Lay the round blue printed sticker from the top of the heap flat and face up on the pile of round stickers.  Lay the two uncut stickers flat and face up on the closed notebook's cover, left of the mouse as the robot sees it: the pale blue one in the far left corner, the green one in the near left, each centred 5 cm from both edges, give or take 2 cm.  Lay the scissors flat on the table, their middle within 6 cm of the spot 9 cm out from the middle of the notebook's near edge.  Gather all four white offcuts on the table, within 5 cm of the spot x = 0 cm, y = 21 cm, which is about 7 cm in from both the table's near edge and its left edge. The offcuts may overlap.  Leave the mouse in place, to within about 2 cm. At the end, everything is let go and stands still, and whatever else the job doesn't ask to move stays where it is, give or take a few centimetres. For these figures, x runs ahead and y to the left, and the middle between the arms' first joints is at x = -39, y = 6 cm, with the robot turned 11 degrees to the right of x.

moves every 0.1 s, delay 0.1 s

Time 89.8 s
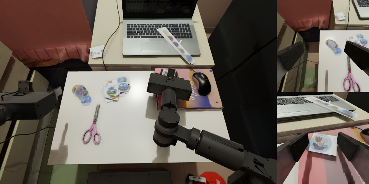C566 R537637339519554582597500477059e579594241 L422610304497574567600500504086e387606233

hold
hold
hold
R500504499
R500508498
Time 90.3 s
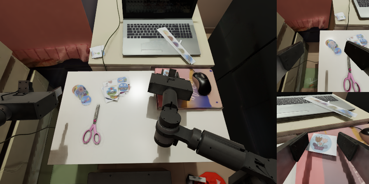C566 R538637339519554582597500477059e580594241 L422610304497574567600500504086e387606233

R500506499
R500501500500500500514
R500499500501500500512e498506497
Re497506497
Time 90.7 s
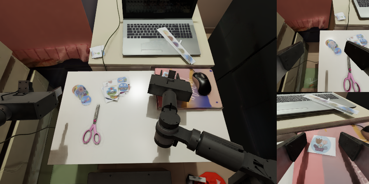C566 R538639339519554582597500477069e580595240 L422610304497574567600500504086e387606233

hold
hold
hold
R500483500500500500505
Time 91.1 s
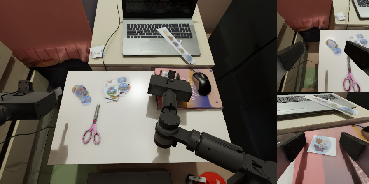C566 R538639339519554582597500477070e580596239 L422610304497574567600500504086e387606233

R500466500500500500505
R500476501
R501494501
hold
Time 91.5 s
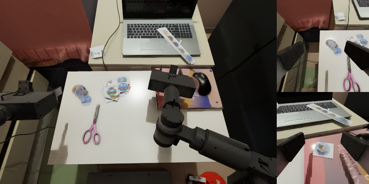C566 R537630339519554582597501478075e581593241 L422610304497574567600500504086e387606233

Re497504498
Re497504498
R484505498498496500500e493500499
R444513494495485499500e479496500
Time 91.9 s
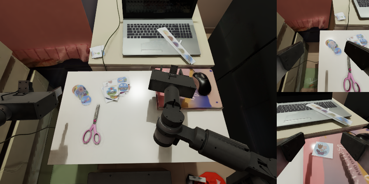C566 R537631339518554582598500478075e579594241 L422610304497574567600500504086e387606233

R400520485493473499500e464493498
R376520473493466500500e456491495
R375513464495466501500e455489492
R395505463498472502500e461490491
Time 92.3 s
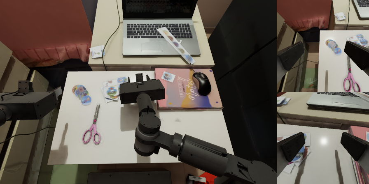C566 R501638333492561578599498512075e568591240 L422610304497574567600500504086e387606233

R434500474499482502500e475493493
R474499489500493501500e490498496
R495499498
hold
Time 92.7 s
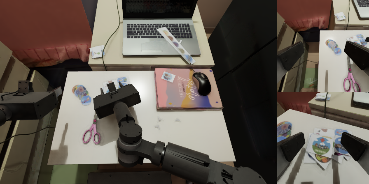C566 R472640321469563571592501540075e557588237 L422610304497574567600500504086e387606233

hold
hold
R498501500
R498504500
R498504499500501500500
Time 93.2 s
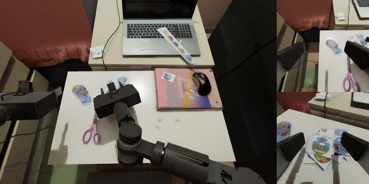C566 R472640322469563572592500539075e556588237 L422610304497574567600500504086e387606233

R498503499
R497503499
R498503499
R498502499500501500500
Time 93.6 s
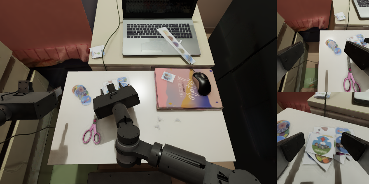C566 R471642321470563572592500538075e555588236 L422610304497574567600500504086e387606233

R499502500e495500497
R498502499
R498502500
R498502500
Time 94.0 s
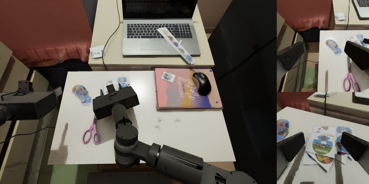C566 R471643321471563572593500537075e554589235 L422610304497574567600500504086e387606233

R499502500
R500502499
R500502499
R500502500
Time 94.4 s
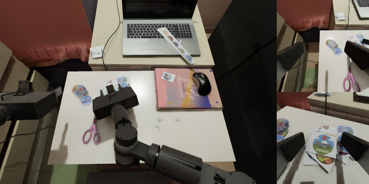C566 R470643321471563572593500537075e553588235 L422610304497574567600500504086e387606233

R500502500
R500502500
R499502500
hold
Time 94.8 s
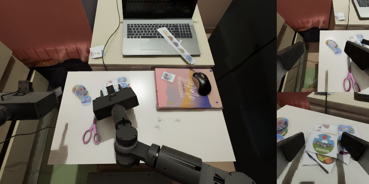C566 R471644321471563572593500538075e553589235 L422610304497574567600500504086e387606233

hold
hold
hold
R500500500500501500479
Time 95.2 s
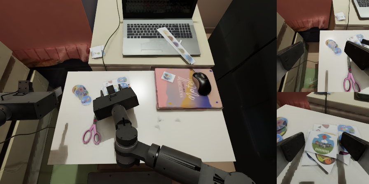C566 R471645321471563572593500538075e553589235 L422610304497574567600500504086e387606233

R500500500500501500479
R500501500500500500491
R500500500500500500491
R500500500500500500491
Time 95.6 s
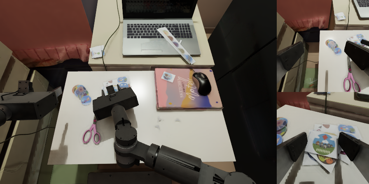C566 R470645321471562573593500537064e553588235 L422610304497574567600500504086e387606233

R500484500
R500468500
R501462501
R501462501
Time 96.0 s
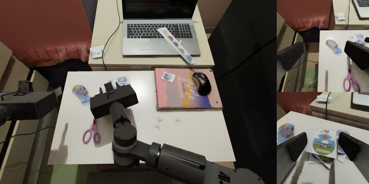C566 R470636321471562572593500538064e554585237 L422610304497574567600500504086e387606233

R500478501e499497501
R500494500e498505497
hold
hold
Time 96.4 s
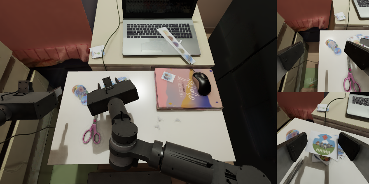C566 R470629321471563572593500537064e555583238 L422610304497574567600500504086e387606233

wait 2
R507503500499502499490e503501501
R526510500498506499490e513507503
R549517500497511498490e528515506
R571521499497516498490e538521505
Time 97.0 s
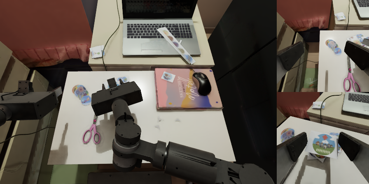C566 R478631321476564573595500531064e560585239 L422610304497574567600500504086e387606233

R584517496499520499490e546524502
R592512493500522499490e549524498
R593505488502521499490e550523494
R585500487503520500490e544519492
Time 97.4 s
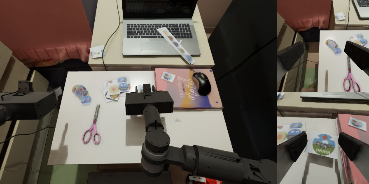C566 R509637319496566575600499506064e576593240 L422610304497574567600500504086e387606233

R567497488503516501490e534513492
R540497492502510500490e520508494
R516499497501504500490e507503498
R503500499
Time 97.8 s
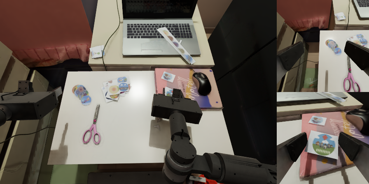C566 R538636315514563577598500482064e591600237 L422610304497574567600500504086e387606233

hold
hold
hold
R500506500
R500512500
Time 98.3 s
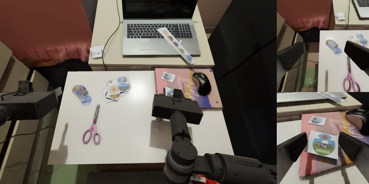C566 R538636314514562577598500482064e591600237 L422610304497574567600500504086e387606233

R500509500
R500503500500500500514
R500501500500500500512e498505497
Re498505497
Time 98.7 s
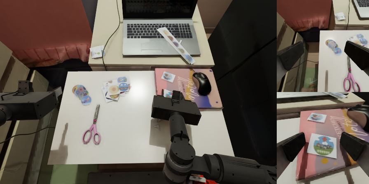C566 R538639314514562577598500482074e591601236 L422610304497574567600500504086e387606233

hold
hold
hold
R500476500500500500510
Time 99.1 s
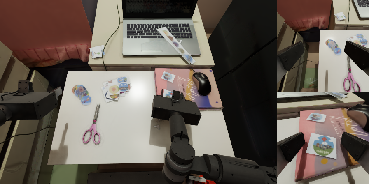C566 R538639314514562577598500482076e591601236 L422610304497574567600500504086e387606233

R500452500500500500510
R500455500
R500465500e490496503
R499482500e491503499
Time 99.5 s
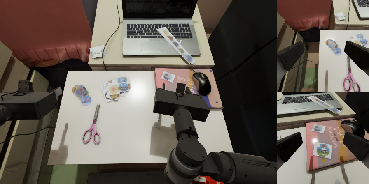C566 R538623314514562577598500482086e590596239 L422610304497574567600500504086e387606233

R499497500
hold
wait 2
R488505498499496499500e495501500
R453516491498487499500e484503498
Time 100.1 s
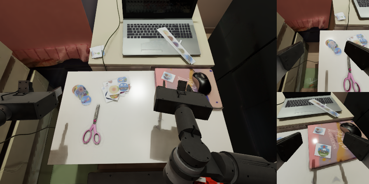C566 R537621314513562577599500483086e586597239 L422610304497574567600500504086e387606233

R414528479497476499500e470506495
R385535463496467498500e460507491
R371537445496463499500e454507488
R374532432498463501500e454505485
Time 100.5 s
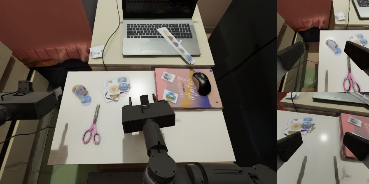C566 R498633302485566574598497522086e574599236 L422610304497574567600500504086e387606233

R387525426499466502500e458503483
R413516434499473502500e465501485
R451507458499485501500e479500490
R481502483500494500500e491500496
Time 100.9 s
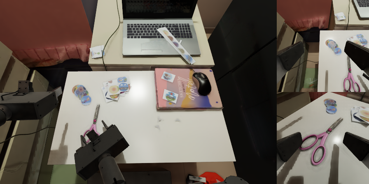C566 R457642276455566559579500561086e559601231 L422610304497574567600500504086e387606233

R496501497
hold
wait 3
R500502499
R499502499
